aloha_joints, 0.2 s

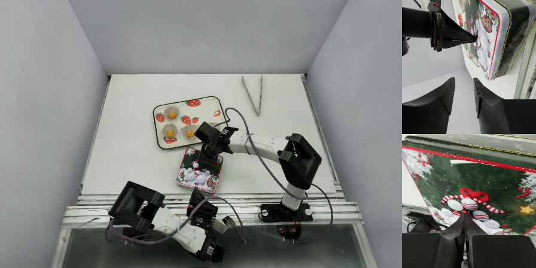R joints 54 103 71 -39 -7 71, 182 43 73, 9 34 -94, -26 -90 -35, 0. L joints -115 105 59 -73 -69 -29, 54 59 127, 92 -23 -31, -29 12 -95, 24. Camera -169 45 952, 50 -1 -86, -1 -100 0
[-2.005, 1.838, 1.024, -1.282, -1.209, -0.499, 0.29, 0.940, 1.798, 1.238, -0.672, -0.125, 1.247, 0.00]

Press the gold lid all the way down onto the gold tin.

[-2.005, 1.838, 1.024, -1.282, -1.208, -0.499, 0.29, 0.945, 1.815, 1.213, -0.668, -0.101, 1.261, 0.00]
